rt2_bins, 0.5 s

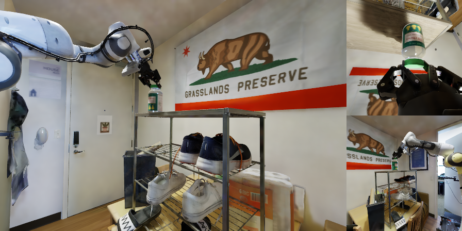R 705 159 776, 71 10 -70, -16 99 -3, 62. Camera 264 -516 594, 65 76 3, 76 -65 2

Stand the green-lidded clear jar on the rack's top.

0 129 128 126 128 128 128 192
